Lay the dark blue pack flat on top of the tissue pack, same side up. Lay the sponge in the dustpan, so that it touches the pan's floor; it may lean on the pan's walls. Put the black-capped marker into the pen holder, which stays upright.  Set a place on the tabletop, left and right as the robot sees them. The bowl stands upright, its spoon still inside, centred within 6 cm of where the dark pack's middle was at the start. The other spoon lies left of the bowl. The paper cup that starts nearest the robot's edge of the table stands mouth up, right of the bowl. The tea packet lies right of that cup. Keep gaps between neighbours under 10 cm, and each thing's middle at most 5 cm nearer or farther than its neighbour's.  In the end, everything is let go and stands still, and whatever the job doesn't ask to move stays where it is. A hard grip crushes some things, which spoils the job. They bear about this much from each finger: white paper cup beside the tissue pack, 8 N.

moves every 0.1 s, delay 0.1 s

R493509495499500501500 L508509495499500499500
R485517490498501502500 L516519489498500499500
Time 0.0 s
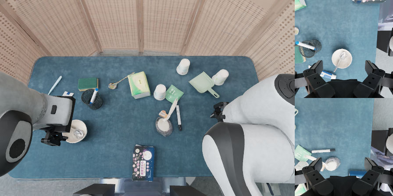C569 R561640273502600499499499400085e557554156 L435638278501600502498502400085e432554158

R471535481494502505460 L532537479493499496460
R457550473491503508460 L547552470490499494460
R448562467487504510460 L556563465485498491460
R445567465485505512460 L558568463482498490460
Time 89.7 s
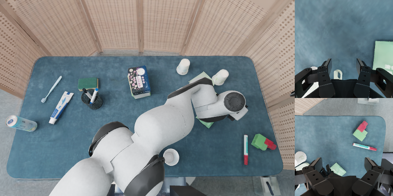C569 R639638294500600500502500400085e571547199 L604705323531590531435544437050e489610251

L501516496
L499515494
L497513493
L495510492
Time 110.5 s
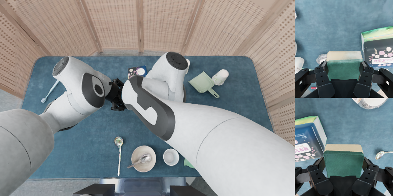C569 R493673313466594499503500400068e546552219 L481672313547588501497500600057e440549217

R502501500500500500460
R503500500500500500460 L502498500
R503500500500500500460 L502498500
R503500500500500500460 L502498500
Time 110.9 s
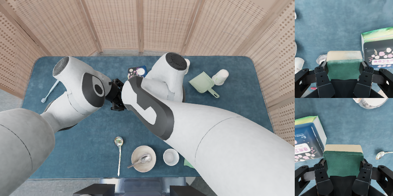C569 R493674313466594499503500400056e545552219 L481673313547588501497500600057e440549217

R502500500 L502499500
R502500500 L501499500
R502500500
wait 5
L500499499500500500528
L500499499500500500528
L500499499500500500528
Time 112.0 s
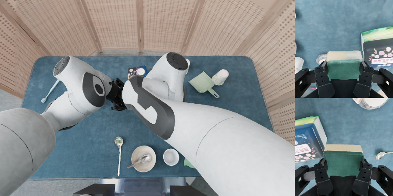C569 R494674313466594499502500400056e546552219 L481672313547588501498500600060e441549217

L499500499500500500521
R497499499 L499501499500500500513
R495498500 L499502498
R495498500 L499502498
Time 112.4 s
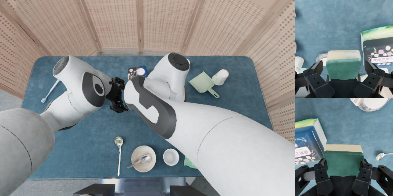C569 R495674313466594499502500400056e546552219 L481672314547588501498500600085e440549217

R495498500 L498502498
R496498500 L498502498
R497498501 L498502498
R499498501 L499502499
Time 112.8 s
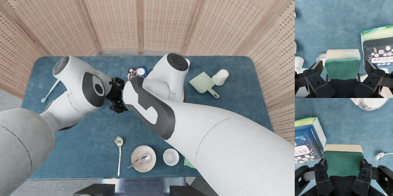C569 R494674313466594499503500400056e546552219 L481672313547588501498500600085e440549217

R500498502
R500498502
R500498502
hold
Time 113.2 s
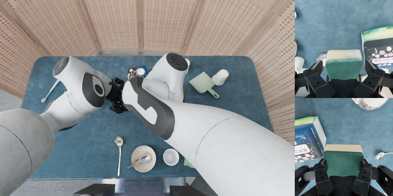C569 R494674313466594499503500400056e546552219 L481672313547588501498500600085e440549217

L495491500
L490482500
R511498500 L485471500
R521496500 L480463498
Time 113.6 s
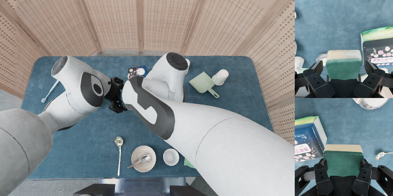C569 R494674313466594499503500400056e546552219 L480671314547588501497500600085e439549216

R533493500500499499490 L470456494
R541491499500497499490 L461453491
R556493504501486497490 L450456485
R568496508502476495490 L443461480
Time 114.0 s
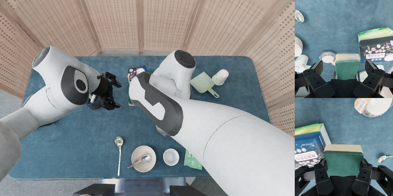C569 R501673317467594501503502400056e547552219 L472660313548588502498499600085e432547209

R575503520504463492490 L455481479
R576509532504454490490 L470500481
R572516543503444490490 L486508485
R569523550502437489490 L496511490499502503500
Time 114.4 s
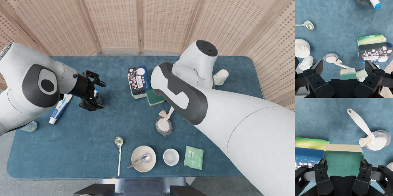C569 R524672322475597497537507407056e551552222 L459653309549587502496499600085e424547200

R567528554499431490490 L498507496499502503500
R568531556496428490490 L497504499500502503500
R568530557492427492490 L497503501501502503500
R569529558489427493490 L497503501501502503500
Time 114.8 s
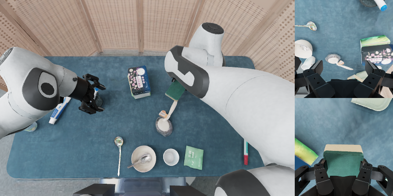C569 R545677336491599489587502451056e552560236 L459654307549587501496501600085e423547200

R569528559486431496490 L498502501
R569528559485435497490 L499502501
R566533556484445499490 L500501502
R564538552485453500490 L500501502
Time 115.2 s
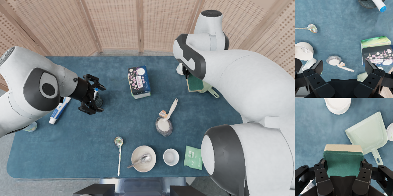C569 R565683351509597479598495518056e554575253 L458655307547588500498500600085e423547200

R548543537487466500490 L499501502
R534545525490475501490
R518533513492485500490
R507519506494491500490
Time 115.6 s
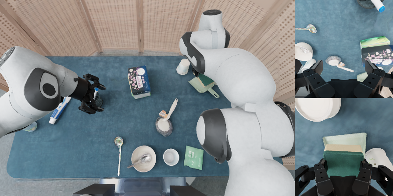C569 R580695361517595475586498550056e559592265 L458655308547588501498500600085e423547200

R503505503496495500490
R502498501497497500490
R504496499497498500490
R505498498496498500490
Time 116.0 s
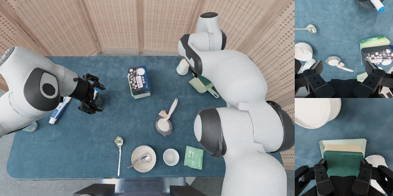C569 R580698363519595474584498554056e559597267 L458655308547588501498500600085e423547200

R504501498497499500490
R503504499
R502505500
R501504500
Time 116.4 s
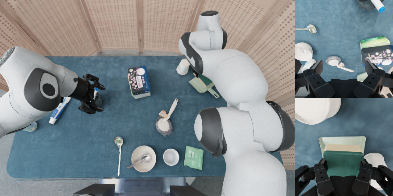C569 R581697363519594472583500555056e560598267 L458655308547588501498500600085e423547200

hold
hold
R499497500
R499497500
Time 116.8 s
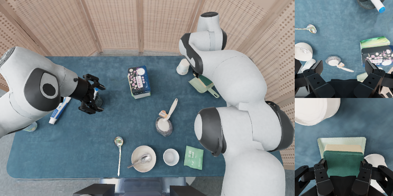C569 R581698363519594471583500555056e560599268 L458655308547588501498500600085e423547200

R499498499
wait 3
R498511498500499500490
R496522498500498500490
R496529498
